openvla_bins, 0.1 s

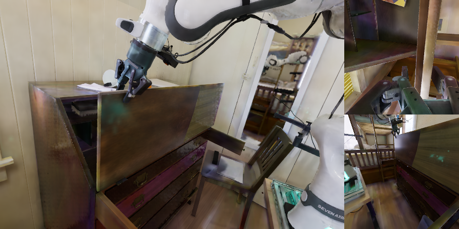R -153 -58 517, -49 80 34, 70 59 -40, 40. Camera 448, 16 -93 -33

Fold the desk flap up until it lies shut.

119 128 135 123 126 129 194
